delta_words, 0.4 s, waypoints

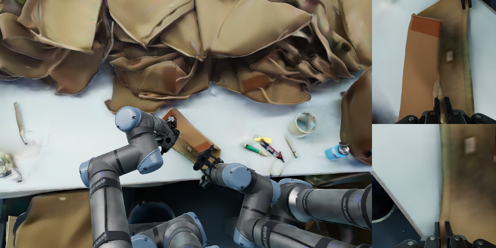R 114 1076 129, -21 97 15, 60 0 80, 9. L -19 990 265, 40 91 10, -56 33 -76, 9. Camera 1096, 3 95 30, 100 -3 0

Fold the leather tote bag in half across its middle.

R right 0 close 9 L left 11 down 28 near 16 tipaway 2 tipright 1 close 9
